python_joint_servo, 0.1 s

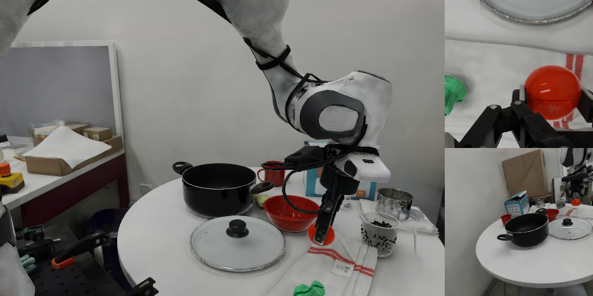R joints -19 41 -6 -104 14 136 43, 567 -235 92, -6 16 -98, 97 22 -2, 55. Camera 13 -484 440, 68 69 -26, 71 -70 0
arm.servo_j([-0.331, 0.708, -0.108, -1.815, 0.248, 2.381, 0.747])
arm.gripper.move(0.055)

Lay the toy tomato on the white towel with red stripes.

arm.servo_j([-0.370, 0.725, -0.106, -1.849, 0.263, 2.451, 0.690])
arm.gripper.move(0.016)
